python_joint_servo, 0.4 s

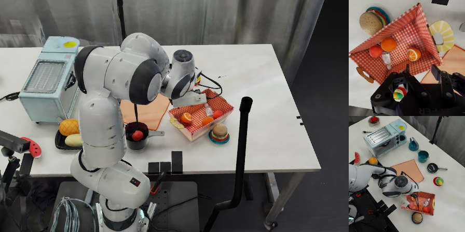R joints -29 7 2 -139 7 158 -41, 487 -246 150, 20 -6 -98, -12 99 -9, 57. Camera -450 -179 1157, 65 -1 -76, -2 -100 0
arm.servo_j([-0.508, 0.117, 0.038, -2.424, 0.127, 2.758, -0.715])
arm.gripper.move(0.057)

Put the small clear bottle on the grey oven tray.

arm.servo_j([-0.548, 0.228, 0.025, -2.289, 0.125, 2.735, -0.787])
arm.gripper.move(0.058)
